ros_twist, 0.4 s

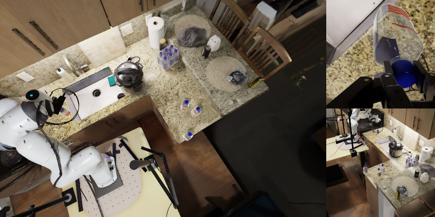R -180 551 271, -19 18 -97, -64 -77 -2, 30. Camera 412 -154 1458, 13 27 -96, 90 -44 0

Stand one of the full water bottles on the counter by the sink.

twist: {linear: {x: -0.311, y: -0.155, z: -0.070}, angular: {x: -0.03, y: 0.09, z: 0.66}}
gripper: {position: 0.000}
